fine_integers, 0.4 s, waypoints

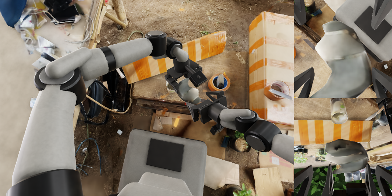R 334 -81 300, 51 51 -69, -62 77 11, 89. L 385 -25 292, -44 -28 -85, -67 74 10, 81. Camera 162 28 919, 23 14 -96, 19 -98 -10
33397,-8074,30021,-7364,22669,4633,8875,38534,-2453,29151,9663,-24134,1424,8050

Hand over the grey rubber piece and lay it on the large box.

35385,-5753,27072,-7942,22413,4652,8999,38525,-2451,29152,9635,-24157,1399,3997
